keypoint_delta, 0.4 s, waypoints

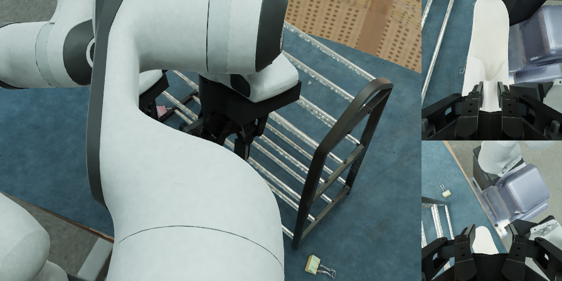R 20 621 388, -2 96 -28, -80 -18 -57, 47. L -132 815 524, 20 92 -35, -53 -20 -83, 20. Camera 1013, 0 83 56, 100 0 0

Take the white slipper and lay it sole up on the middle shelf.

R445516580493495459478479472 L462423494536516567526493526
